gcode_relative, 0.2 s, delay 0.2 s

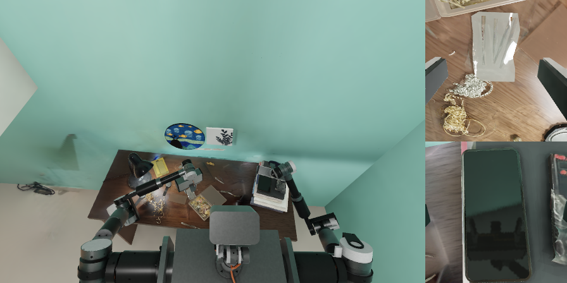R 524 -290 190, 49 -14 -86, -29 -96 0, 82. L 474 163 72, 0 -1 -100, -50 86 -1, 59. Camera -102 60 1281, 62 -2 -79, 0 -100 3

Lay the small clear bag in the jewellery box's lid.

T2 G91 G1 X1.0 Y-0.6 Z1.3 A-0.2 B0.2 C0.2 S57.0
